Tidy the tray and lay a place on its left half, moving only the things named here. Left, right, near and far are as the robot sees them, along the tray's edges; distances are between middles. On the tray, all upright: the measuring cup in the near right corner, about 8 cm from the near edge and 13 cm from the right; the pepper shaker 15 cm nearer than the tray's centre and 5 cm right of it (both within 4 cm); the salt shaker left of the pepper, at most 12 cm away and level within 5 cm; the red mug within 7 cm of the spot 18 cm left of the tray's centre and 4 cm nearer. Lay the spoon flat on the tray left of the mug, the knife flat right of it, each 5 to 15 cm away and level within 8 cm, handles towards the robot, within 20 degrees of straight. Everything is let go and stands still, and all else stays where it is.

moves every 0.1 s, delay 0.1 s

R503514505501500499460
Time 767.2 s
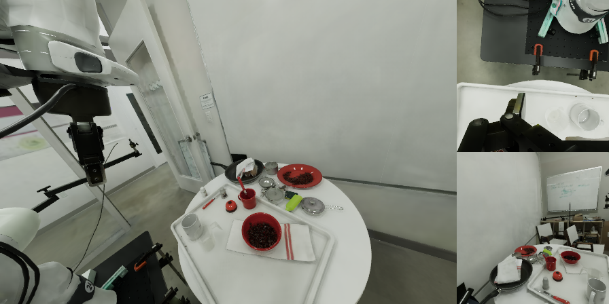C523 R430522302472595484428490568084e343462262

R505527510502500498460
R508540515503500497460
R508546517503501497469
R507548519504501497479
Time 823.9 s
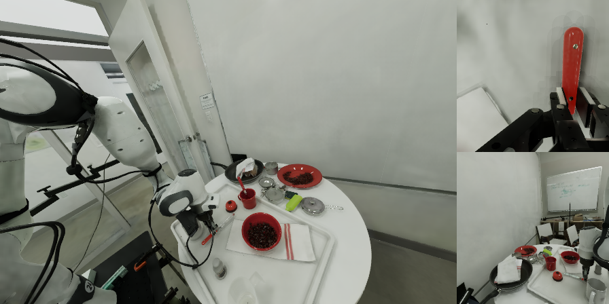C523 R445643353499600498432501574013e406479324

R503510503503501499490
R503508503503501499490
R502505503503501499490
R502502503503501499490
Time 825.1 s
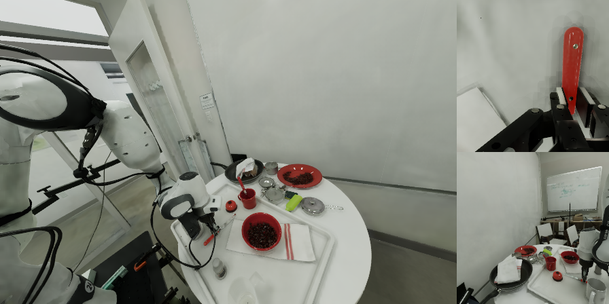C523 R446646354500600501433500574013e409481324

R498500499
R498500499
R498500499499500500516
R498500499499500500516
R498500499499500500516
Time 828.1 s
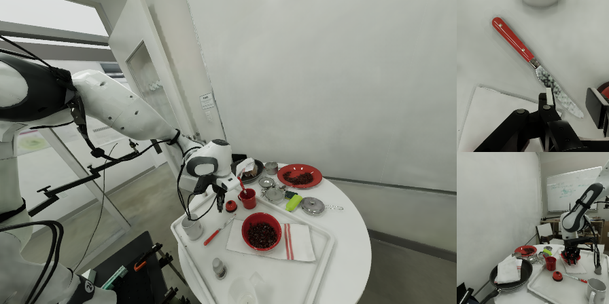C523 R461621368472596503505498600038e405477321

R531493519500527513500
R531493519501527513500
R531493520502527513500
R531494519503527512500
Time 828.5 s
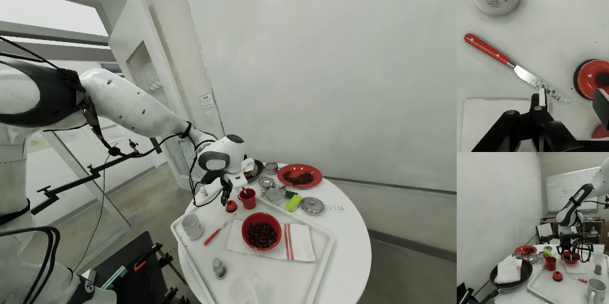C523 R468617373464592514532498595046e410480321

R530494519504527512500
R530494519505527512500
R530493519505527512500
R530492520506527512500
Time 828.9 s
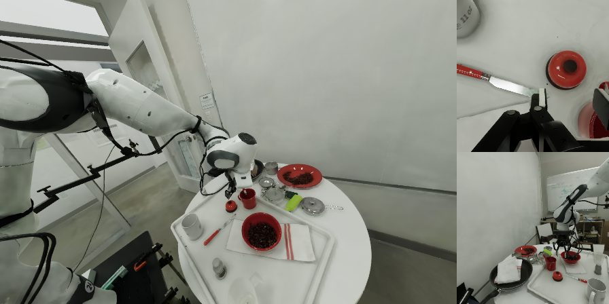C523 R476614379462588529557498582046e414483320

R529492520507527512500
R529492520508527511500
R527493518507525510500
R522495513506519508500
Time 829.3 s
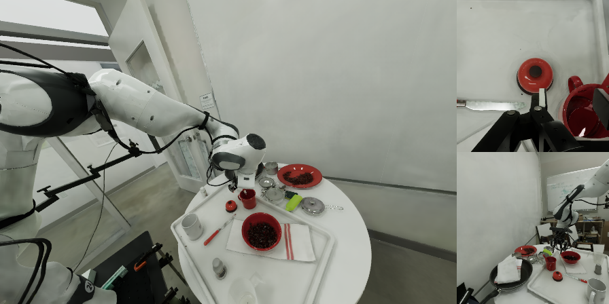C523 R484610386465582545577498564046e417485319

R520497511505516507500
R518498510504515505500
R518500509504514505500
R517501508503513504500
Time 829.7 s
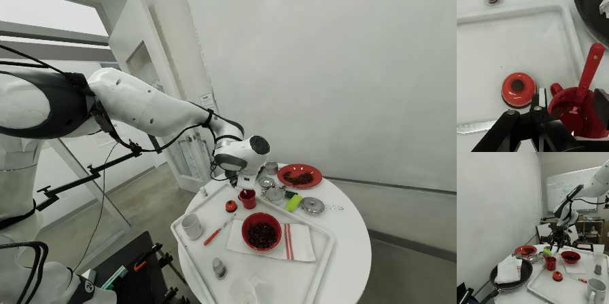C523 R488607389468577555586499551046e418486318

R516502506503511503500
R516502505503510503500
R515502505503510503500
R515502504503510503500
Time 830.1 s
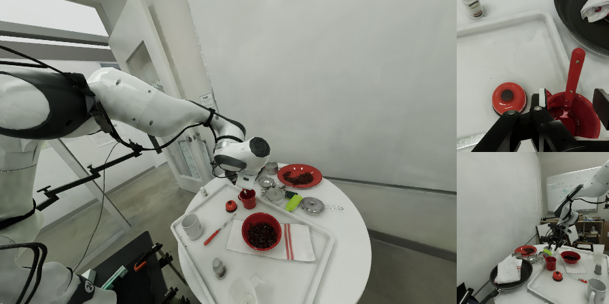C523 R490605392472575560590499543046e419486317

R513503502502508502500
R510505500501506502500
R508506499500504502500
R507506499500504502500
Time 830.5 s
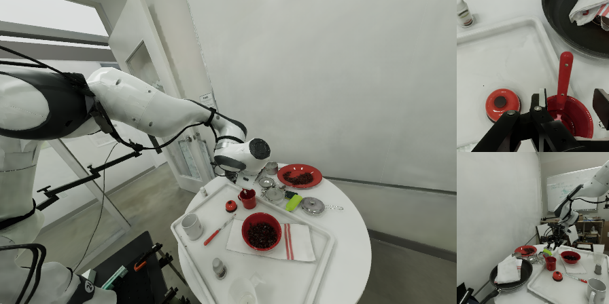C523 R492604393474573563592499538046e419486317

R507506498500503501500
R507507498500503501500
R506506498
R504504499
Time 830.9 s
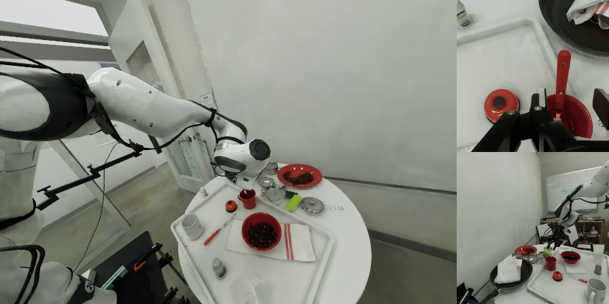C523 R493605393475573564593500536046e419486317

R503502500
R502500501
hold
hold
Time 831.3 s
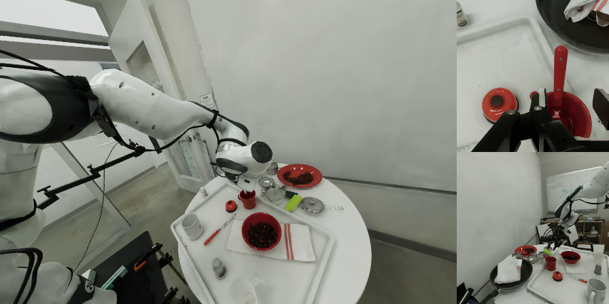C523 R494606392476573564594500535046e421487316

hold
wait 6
R496512508499497500500
R494523517499495500500
R491532525499495500500
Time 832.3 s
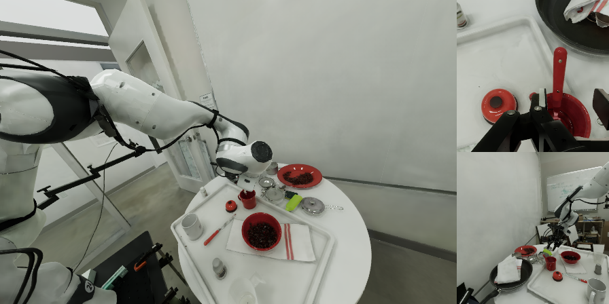C523 R494607393475573564593500536046e421488317

R490538530500495500500
R493534527500496499500
R496527523500497499500
R499517517
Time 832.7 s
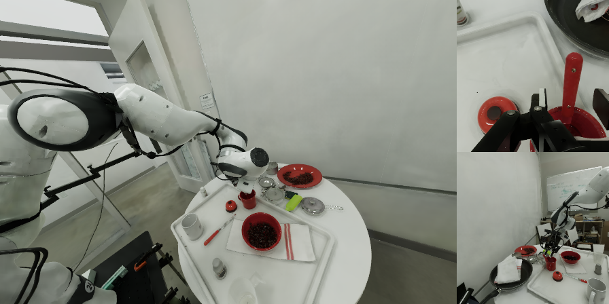C523 R489616400472573562592502539046e423494321

R501510513
R503505509
R503501506
R503500504
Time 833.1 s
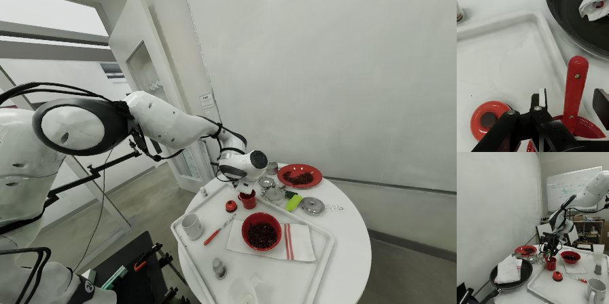C523 R489620403471574561591502540046e424497323

R502500503
R502500503502500499460
R501500503502500499460
R501500503502500499460
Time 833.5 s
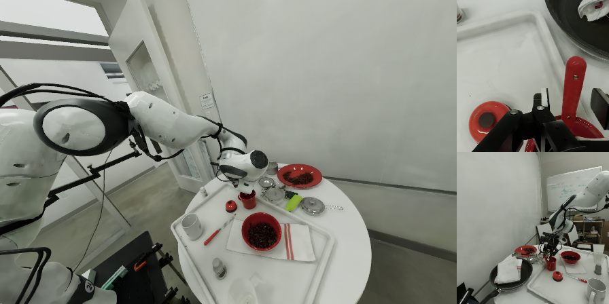C523 R489620404471574561591502540037e424497323

R501500503502500499467
R501500502502500499477
R501500501501500499484
R500500501501500499485
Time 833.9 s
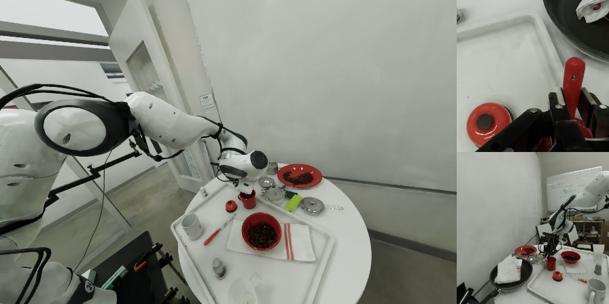C523 R489620404472573562592501540015e424497323

R500500500500500500485
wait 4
R499495501
R499489501
R498479502
R498469503
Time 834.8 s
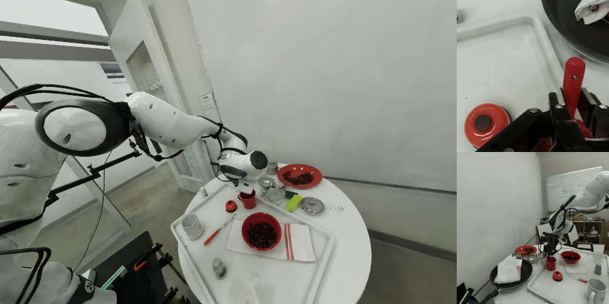C523 R490620405472573563591500540015e424497323

R496457503
R494448502
R490444500498499502490
R486443496497497502490
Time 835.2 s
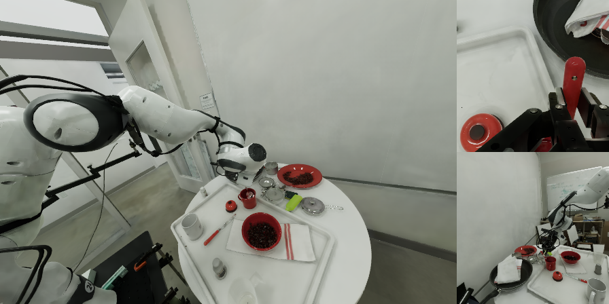C523 R492611408474572564592497540015e422494323

R485458492496497503490
R485473489496498503490
R486486487496499504490
R486494486495499504490
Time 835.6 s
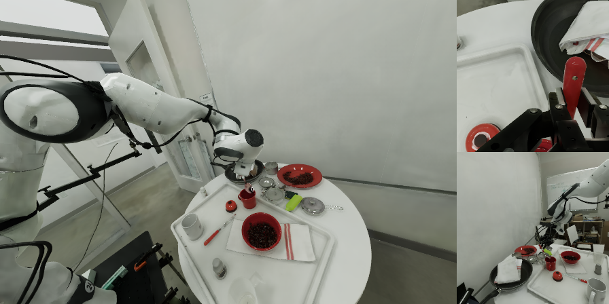C523 R491600410474572565591496541015e419489321

R487496486495499504490
R488495487496499504490
R490493490497499503490
R493493493
